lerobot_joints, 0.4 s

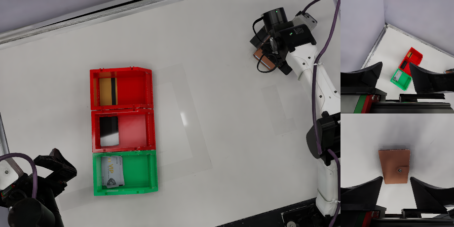R joints 1 141 124 -64 18 60, 499 -312 35, 16 -30 -94, -86 -50 1, 86. L joints 2 70 84 -44 -11 -18, 348 342 346, 84 23 -49, 35 -92 18, 86. Camera 294 66 1162, 10 -3 -99, -27 -96 0
{"right_j1.pos": 1.5, "right_j2.pos": 141.3, "right_j3.pos": 124.2, "right_j4.pos": -63.7, "right_j5.pos": 18.3, "right_j6.pos": 60.1, "right_grip.pos": 100, "left_j1.pos": 2.2, "left_j2.pos": 70.2, "left_j3.pos": 84.5, "left_j4.pos": -43.9, "left_j5.pos": -11.0, "left_j6.pos": -18.2, "left_grip.pos": 100}

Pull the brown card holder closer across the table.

{"right_j1.pos": 1.4, "right_j2.pos": 141.6, "right_j3.pos": 120.7, "right_j4.pos": -59.4, "right_j5.pos": 18.0, "right_j6.pos": 58.5, "right_grip.pos": 100, "left_j1.pos": 2.2, "left_j2.pos": 70.2, "left_j3.pos": 84.4, "left_j4.pos": -43.9, "left_j5.pos": -11.0, "left_j6.pos": -18.2, "left_grip.pos": 100}
